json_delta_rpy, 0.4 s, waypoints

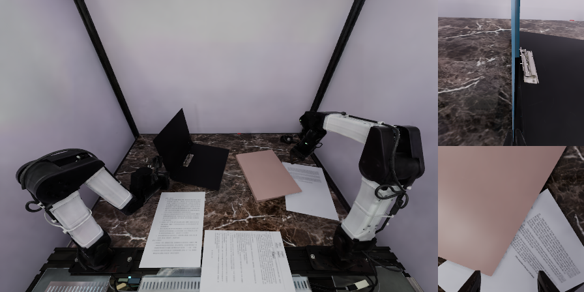R 376 -358 124, 14 14 -98, 64 -77 -2, 50. L 342 256 66, 89 -25 -39, -22 -97 12, 1. Camera -165 3 675, 76 0 -65, 0 -100 -1

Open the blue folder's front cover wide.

{"right": {"position": {"x": -0.1, "y": 1.2, "z": 0.2}, "rotation": {"roll": -0.2, "pitch": 0.0, "yaw": 0.0}}, "left": {"position": {"x": 2.0, "y": -4.0, "z": 6.0}, "rotation": {"roll": -1.1, "pitch": -1.8, "yaw": -1.5}, "grip": 0.00}}
